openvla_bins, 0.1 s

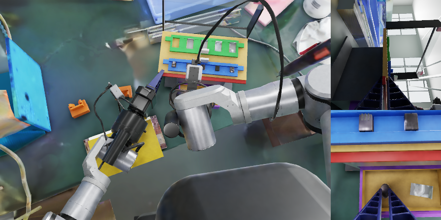R 79 -48 889, 5 -31 95, 100 10 -2, 12. L -12 -114 865, 44 -87 22, 0 -24 -97, 8. Camera 919, 0 -24 -97

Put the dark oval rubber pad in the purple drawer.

128 128 130 128 128 128 12 128 128 128 128 128 128 0
